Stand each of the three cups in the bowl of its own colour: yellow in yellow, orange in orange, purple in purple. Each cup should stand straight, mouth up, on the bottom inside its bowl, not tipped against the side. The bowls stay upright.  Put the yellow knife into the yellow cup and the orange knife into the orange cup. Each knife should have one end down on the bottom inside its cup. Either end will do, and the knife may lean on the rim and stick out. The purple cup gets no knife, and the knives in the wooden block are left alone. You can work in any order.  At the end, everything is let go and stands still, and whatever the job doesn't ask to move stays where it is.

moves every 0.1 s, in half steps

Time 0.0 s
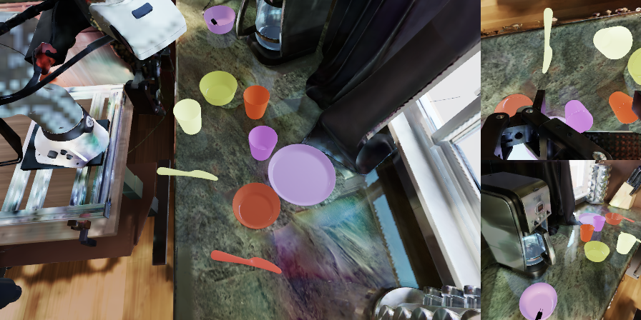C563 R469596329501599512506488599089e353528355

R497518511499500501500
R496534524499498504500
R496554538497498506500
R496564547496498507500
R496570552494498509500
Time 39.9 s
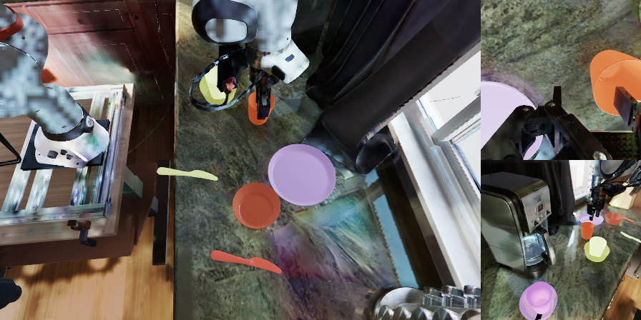C563 R517645356501600500502500600058e407529360

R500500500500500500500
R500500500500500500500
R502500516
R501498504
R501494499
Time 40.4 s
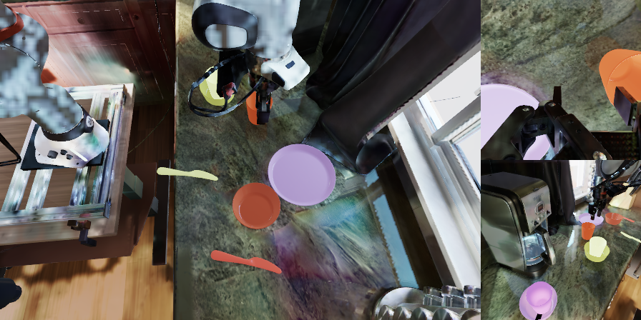C563 R517646355500600500502500600058e408529359

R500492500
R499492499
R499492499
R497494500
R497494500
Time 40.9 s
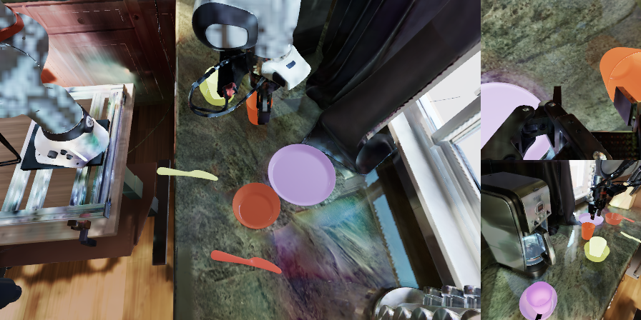C563 R517645354501600500503500600058e408529359

R496496501
R496496501
R496496501
R496496501
R494498500
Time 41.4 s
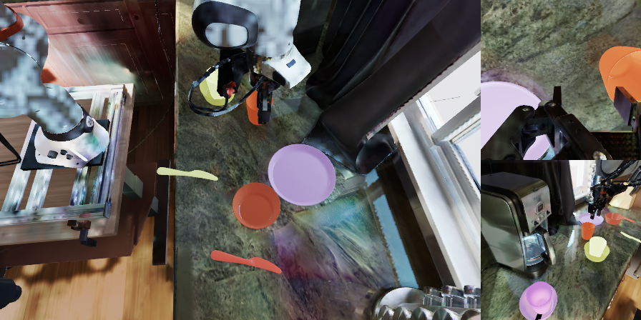C563 R517645355501600500503500600058e407529359

R494500500
R494502500
R494502500
R494502500
R494500500
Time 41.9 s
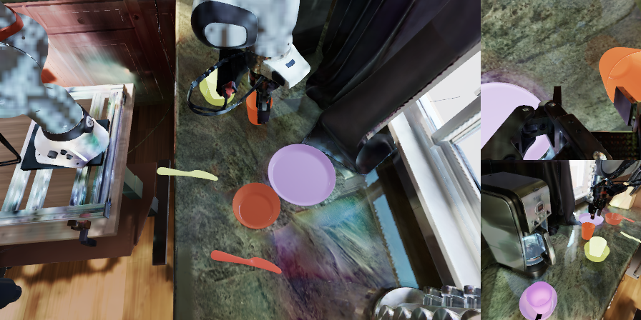C563 R517645355501600500503500600058e407529359

R497500500
hold
hold
hold
hold
R500502517500496500531
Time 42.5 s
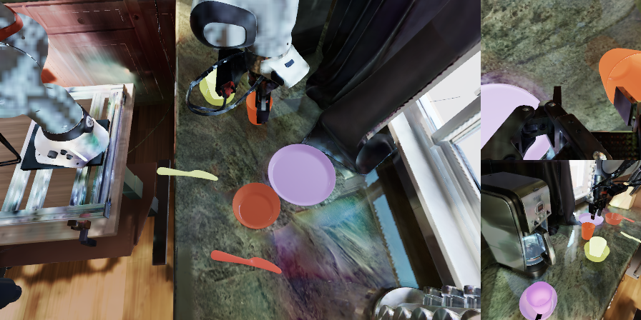C563 R517645355501600500503500600059e407529359

R499502535500494500530
R498504551499490501528
R498504557500488503519
R498504554500488503511
R499502535499490501500
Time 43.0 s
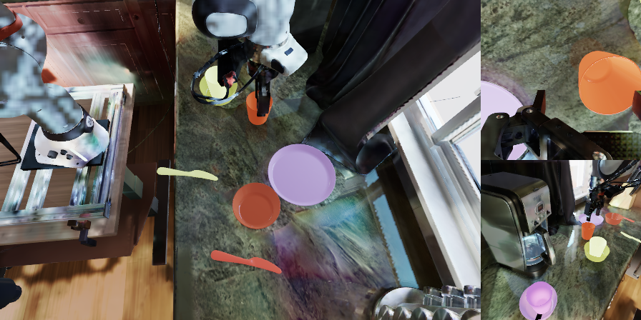C563 R516645364501600500497500600089e407529361

R499502527499492501500
R499504521499494501500
R497504520500494503500
R497504520500494503500
R499504521500494503500
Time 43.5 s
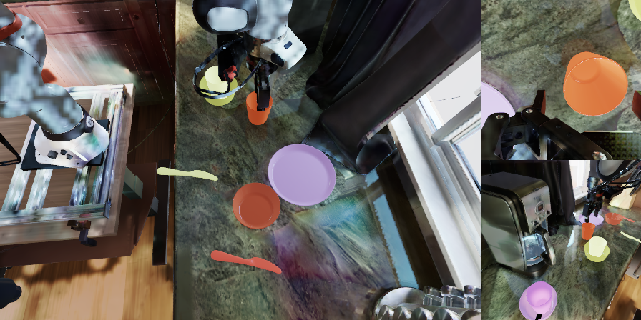C563 R516645368500600500494500600089e407529361

R499504521500494503500
R499504521500494503500
R500504517
R500504511
R500504506
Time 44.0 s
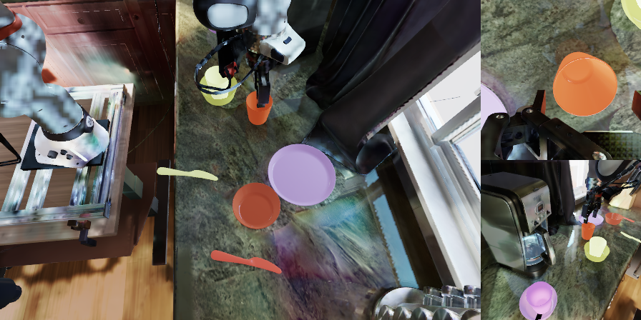C563 R516645370500600500492500600089e407529362

R500504503
R500504503
R501504501
R503504500
R504502499
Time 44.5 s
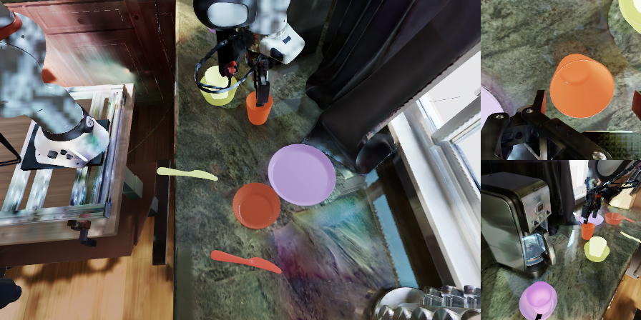C563 R515646371500600500492500600089e407529362

R506502497
R506502497
R506500497
R504500499
R504500499
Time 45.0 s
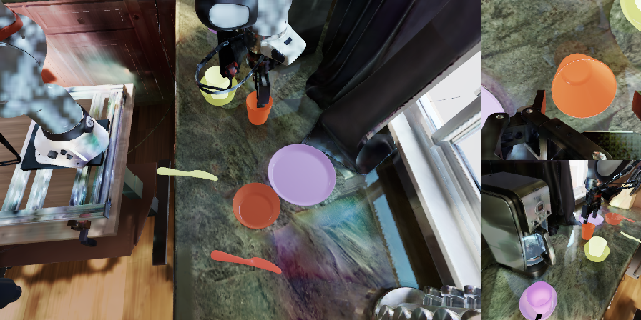C563 R516646371499600500492500600089e407529362

hold
hold
hold
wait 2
R500526500
R500554500
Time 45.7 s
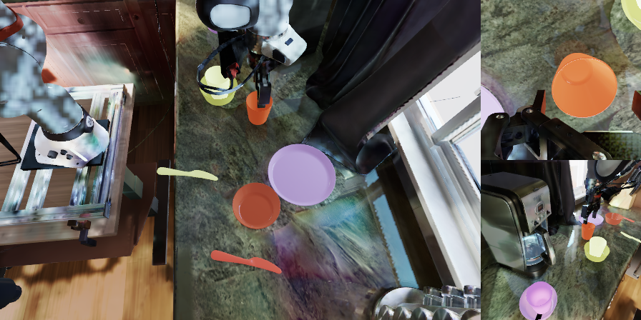C563 R516647371499600500491500600089e409530362

R501572501
R504580501
R504560501
R503534503
R503512503
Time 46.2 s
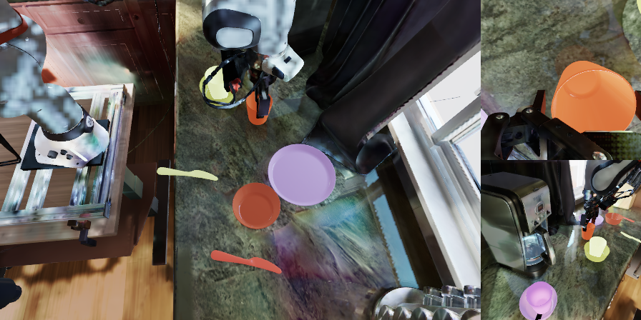C563 R516658370497600499491500600089e414532363

R503500503500500494500
R503498503501500493500
R501498501500500494500
R499500501501500496470
R493500501500500497470
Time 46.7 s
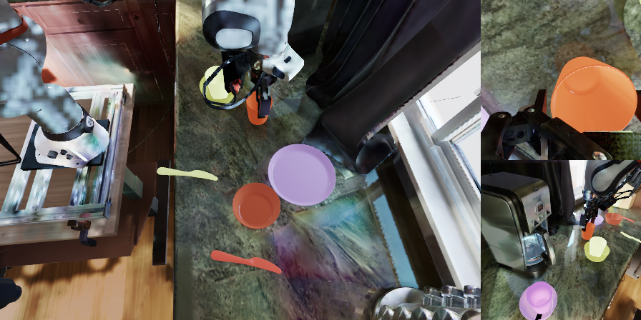C563 R517658371498600499491500600087e414532363

R493498501501500499472
R493496501501500499481
R493496501500500500481
R496496501500500500481
R499474496
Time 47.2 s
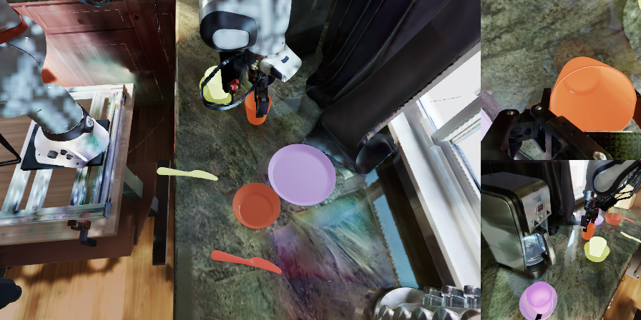C563 R516658371499600500491500600077e413531363

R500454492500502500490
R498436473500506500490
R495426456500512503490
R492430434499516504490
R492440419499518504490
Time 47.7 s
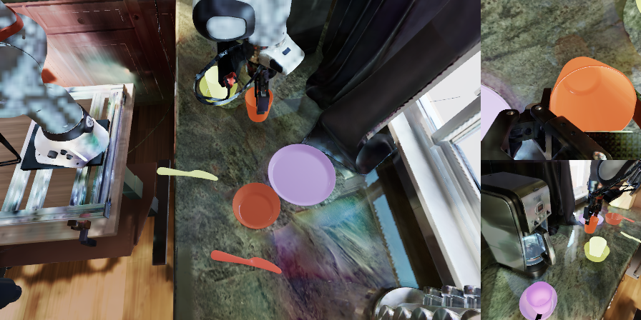C563 R516649366501600500494500600077e408529361

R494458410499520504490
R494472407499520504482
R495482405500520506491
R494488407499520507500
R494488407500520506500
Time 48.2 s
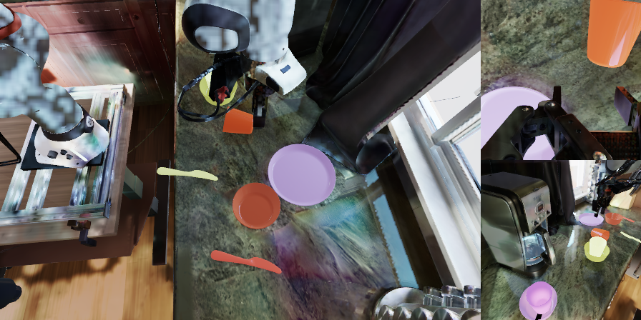C563 R515643348502600500508500600059e404528358

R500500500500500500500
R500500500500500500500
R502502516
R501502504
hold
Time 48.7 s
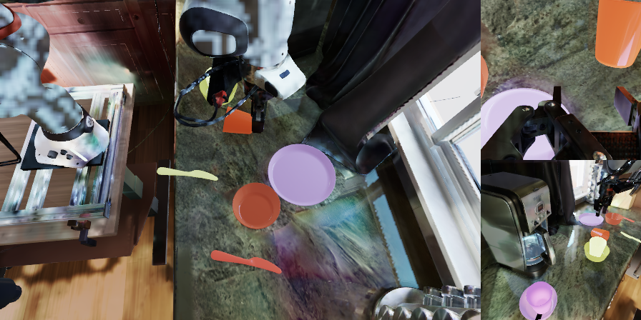C563 R514643346502600500508500600059e404528357

hold
hold
hold
hold
hold
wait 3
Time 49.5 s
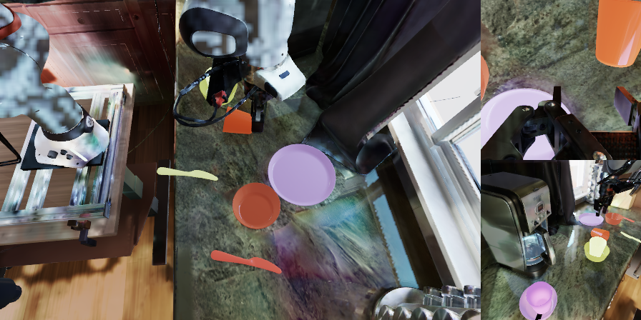C563 R514643346502600500509500600059e404528357

hold
hold
hold
R487506513500502494530
R473512527498504487530
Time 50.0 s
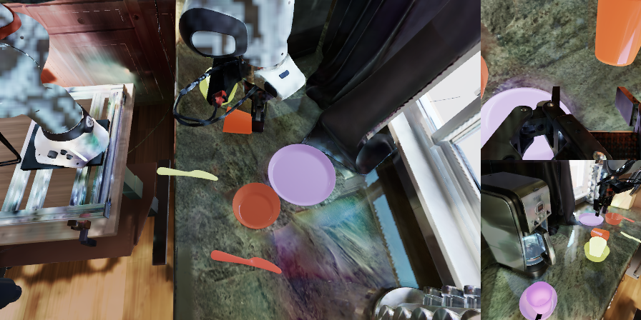C563 R515643347503600500510500600065e403527357

R454518544497506480528
R434518556497506475519
R425514556494506472510
R424508549493506473500
R431504539491504477500
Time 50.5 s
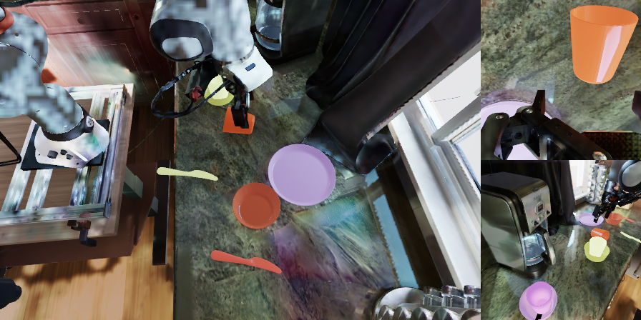C563 R507648356518598498516499599089e394525358

R448498524494502486500
R458496517494500489500
R468496513494500489500
R470500513493500490500
R472502512494498492500
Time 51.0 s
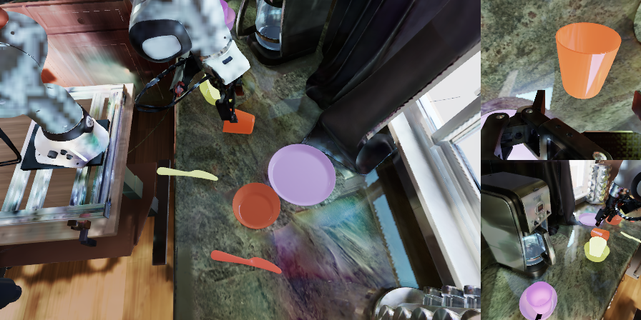C563 R502649361525597497518498598089e386524358

R473500510494498492500
R476498507493498493500
R476498504493500493500
R477498503494500494500
R482496499493498496500
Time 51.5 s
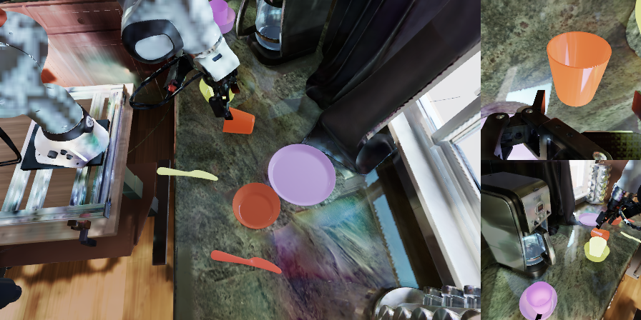C563 R499650363529596496519498598089e384524358

R487496496494498497500
R490494493494498497500
R493494493494498497500
R493496493493496499500
R493496493494496500500
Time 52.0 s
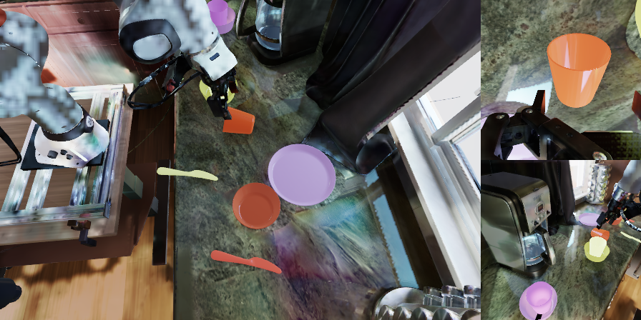C563 R498650363530595495519499598089e383524358

R493496493
R494496494
R496498496
hold
hold
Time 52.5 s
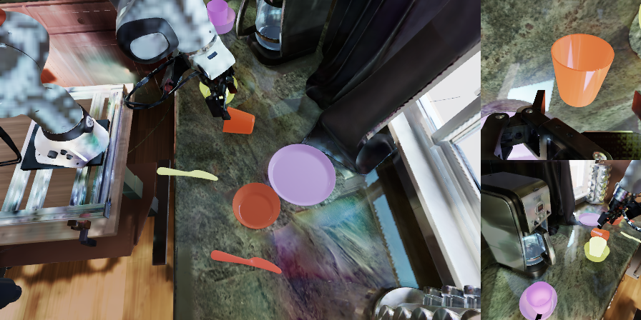C563 R497649363530595494518500598089e382524359

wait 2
R507528499
R511552497
R514552497
R517562500
R517564503501500499500
R516562504
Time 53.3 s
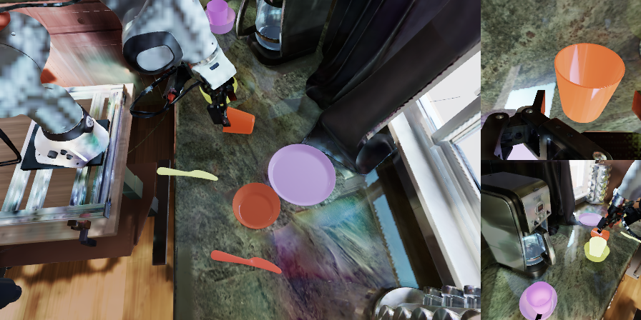C563 R497657362529595494517501599089e388524359

R514556506
R514548506
R514540506
R513534504
R514530503
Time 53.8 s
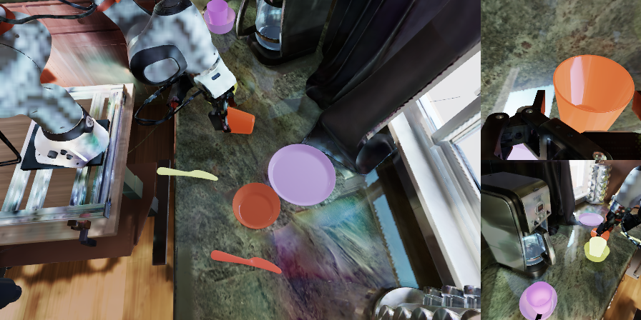C563 R497664362529595494516502599089e395525359

R514528503
R516530504
R514526506
R514520506
R516516504
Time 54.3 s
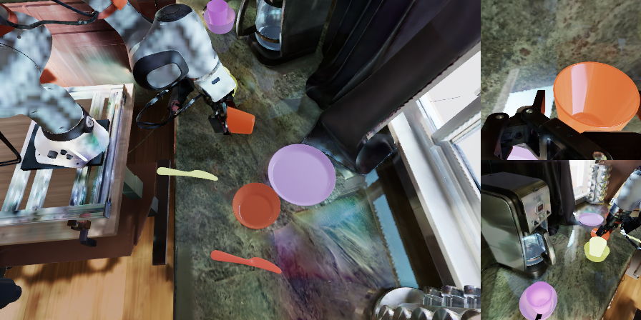C563 R497667362529595494516502599089e398526359

R517512506
R518510504
R518508504503500497460
R514508503501500499460
R510508501501500499460
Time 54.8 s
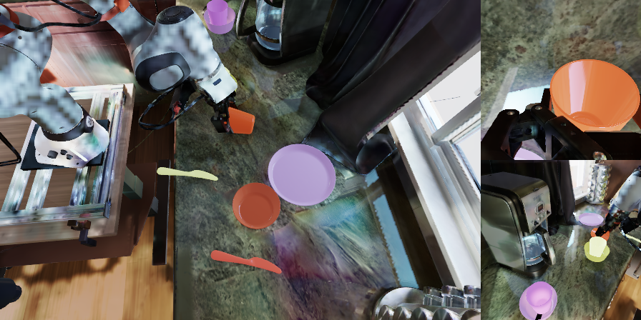C563 R498667362530595494517501599077e399526359

R507506501500500500460
R503504500500500500460
R497504500500500500460
R496504499501500501460
R494504500
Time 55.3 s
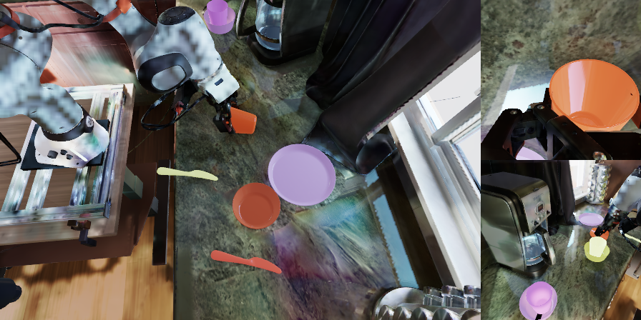C563 R500667362531595494517500599074e401527359

R494504500
R494504500
R494504500
R494504500
R494504500
R494504500
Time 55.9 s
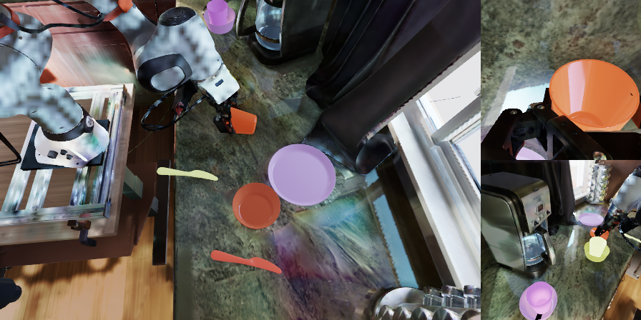C563 R500667362531595495517500599074e401527359

R493504501
R493504501
R493504501
R493504501
R493504501
R493504501
R493504501
R494504500
R494504500
R494504500
R494498500
R494492500
R494482500
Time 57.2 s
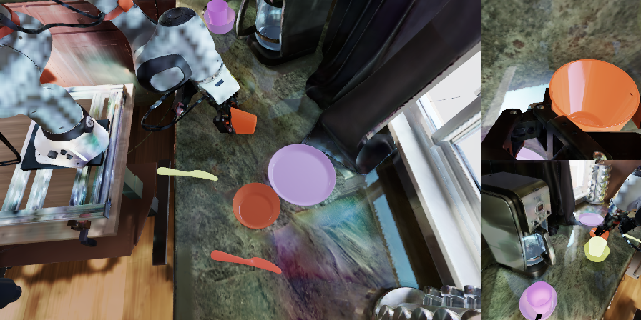C563 R500667362531595495516499599074e400527359

R494472500
R493458501
R494444503
R499428490497492509490
R504412479500486514490
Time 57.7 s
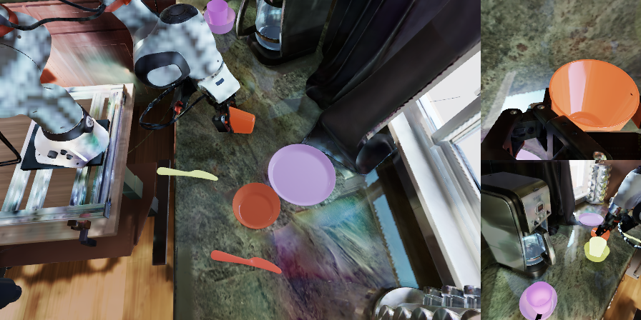C563 R498665362526597496515500599074e398526359

R512406456500478523490
R522404440502472527490
R528414432502468533490
R529424430500466534490
R532434430499466535490
